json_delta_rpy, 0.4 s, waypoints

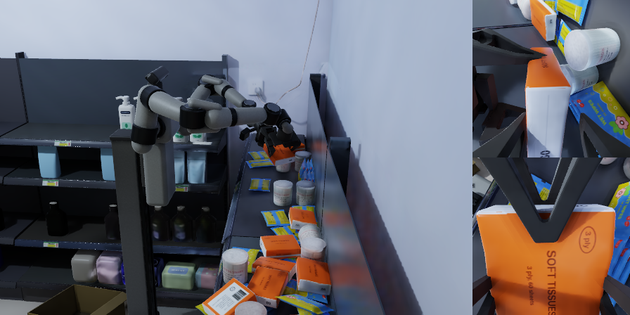R 483 -45 187, -14 45 -88, 89 44 8, 82. L 454 4 196, 45 -76 -48, -20 44 -88, 46. Camera 473 -1756 788, -9 94 -34, 100 9 0

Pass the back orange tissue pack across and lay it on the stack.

{"right": {"position": {"x": -1.1, "y": 0.6, "z": -1.1}, "rotation": {"roll": -0.1, "pitch": 0.2, "yaw": 0.0}, "grip": 0.46}, "left": {"position": {"x": 0.4, "y": -1.9, "z": 3.8}, "rotation": {"roll": -0.5, "pitch": -0.6, "yaw": -0.3}, "grip": 0.00}}
